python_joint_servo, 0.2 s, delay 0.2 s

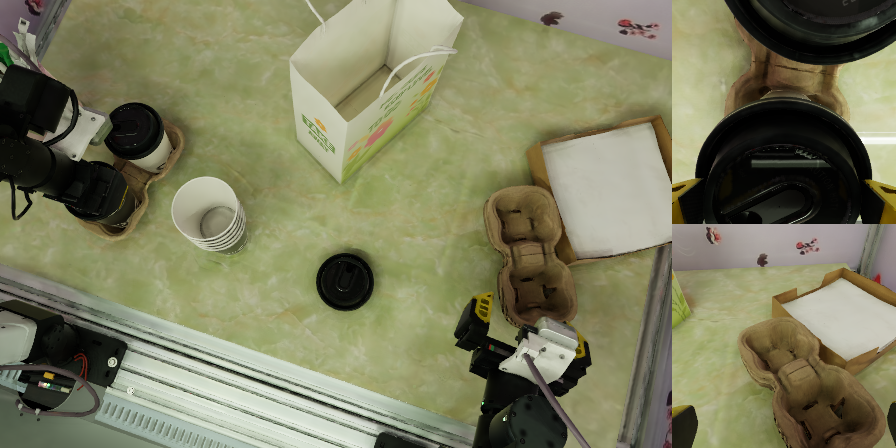R joints -4 19 21 -23 0 0, 240 -320 185, 93 -6 -35, -7 -100 0, 92. L joints -1 74 60 -68 0 1, 233 301 129, 14 0 -99, -2 -100 0, 73. Camera 116 -116 888, 22 8 -97, 31 -95 -1
right.servo_j([-0.064, 0.328, 0.375, -0.404, 0.001, -0.005])
right.gripper.move(0.092)
left.servo_j([-0.019, 1.285, 1.056, -1.193, 0.005, 0.009])
left.gripper.move(0.073)

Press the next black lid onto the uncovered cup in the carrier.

right.gripper.move(0.093)
left.servo_j([-0.017, 1.285, 1.055, -1.191, 0.007, 0.009])
left.gripper.move(0.088)
